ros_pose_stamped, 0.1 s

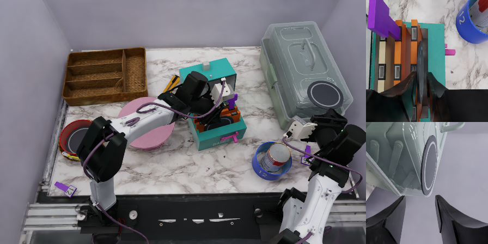R 262 -423 218, 96 -4 -28, 28 -11 95, 42. L 308 -87 147, 16 -81 -56, -95 -28 12, 13. Camera -156 38 956, 48 0 -88, -1 -100 -1
right_pose: {position: {x: 0.2624, y: -0.4228, z: 0.2177}, orientation: {x: 0.605, y: 0.526, z: 0.434, w: 0.411}}
right_gripper: {position: 0.0424}
left_pose: {position: {x: 0.3084, y: -0.0867, z: 0.1475}, orientation: {x: 0.724, y: -0.507, z: 0.339, w: 0.322}}
left_gripper: {position: 0.0130}

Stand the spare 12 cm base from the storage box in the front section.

right_pose: {position: {x: 0.2653, y: -0.4227, z: 0.2204}, orientation: {x: 0.591, y: 0.526, z: 0.439, w: 0.426}}
left_pose: {position: {x: 0.3086, y: -0.0867, z: 0.1474}, orientation: {x: 0.724, y: -0.508, z: 0.339, w: 0.322}}
left_gripper: {position: 0.0125}
